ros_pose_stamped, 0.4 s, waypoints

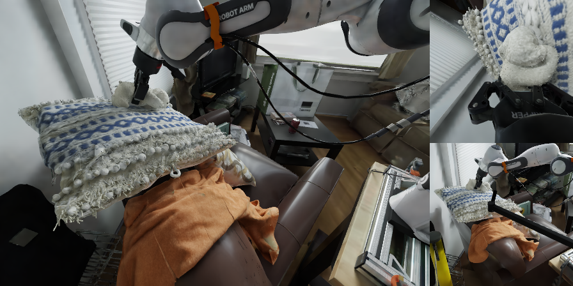R 810 426 502, 46 26 -85, -84 43 -33, 66. Camera 238 617 716, 56 -59 -58, -69 -72 7
pose: {position: {x: 0.8097, y: 0.4256, z: 0.5024}, orientation: {x: -0.535, y: 0.799, z: -0.022, w: 0.271}}
gripper: {position: 0.0659}

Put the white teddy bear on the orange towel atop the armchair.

pose: {position: {x: 0.7839, y: 0.4138, z: 0.5433}, orientation: {x: -0.534, y: 0.801, z: -0.017, w: 0.270}}
gripper: {position: 0.0257}
